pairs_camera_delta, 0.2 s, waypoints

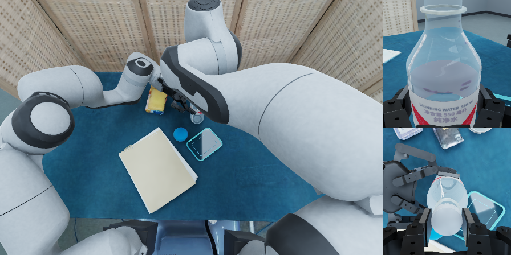R 26 -138 718, 0 38 92, 93 34 -14, 30. L 24 -91 830, 81 58 4, -54 78 -32, 58. Camera 862, 0 -38 -93

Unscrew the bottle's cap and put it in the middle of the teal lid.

R: position x=+0 y=+0 z=+0 rotation rx=+0.1 ry=+0.1 rz=+0.0 grip=-30 | L: position x=+0 y=+0 z=+0 rotation rx=+0.0 ry=+0.1 rz=+0.0 grip=-33
